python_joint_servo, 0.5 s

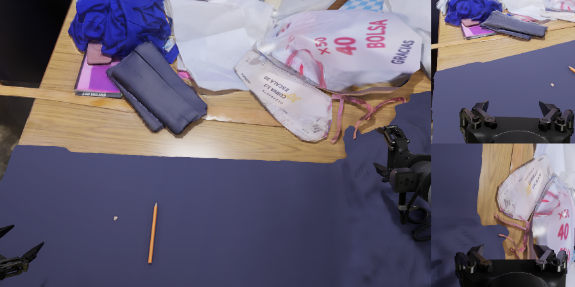R joints 105 30 -143 108 28 -10 -33, 574 -346 158, 65 14 -75, 74 15 66, 88. L joints 135 -50 -112 -122 -51 35 50, 286 458 109, 74 -30 -60, -36 -93 2, 89. Camera 127 2 1003, 44 4 -90, 10 -99 0
right.servo_j([1.831, 0.515, -2.499, 1.880, 0.497, -0.169, -0.583])
right.gripper.move(0.088)
left.servo_j([2.357, -0.865, -1.955, -2.125, -0.893, 0.604, 0.870])
left.gripper.move(0.089)

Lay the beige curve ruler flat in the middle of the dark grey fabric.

right.servo_j([1.076, 0.634, -2.091, 2.013, 0.621, -0.609, 0.356])
right.gripper.move(0.089)
